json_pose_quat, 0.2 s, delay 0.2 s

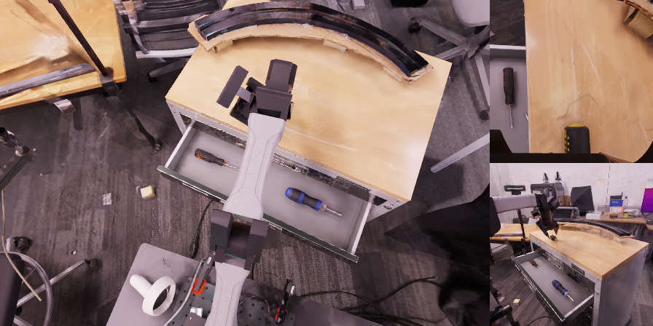R 549 149 38, 33 51 -80, 94 -9 33, 52. Camera 168 -5 770, 30 17 -94, 44 -90 -2
{"arm": {"position": [0.549, 0.149, 0.038], "rotation": [0.067, -0.671, -0.670, -0.310], "gripper": 0.052}}

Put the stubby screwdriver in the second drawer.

{"arm": {"position": [0.558, 0.151, 0.023], "rotation": [0.057, -0.673, -0.670, -0.307]}}
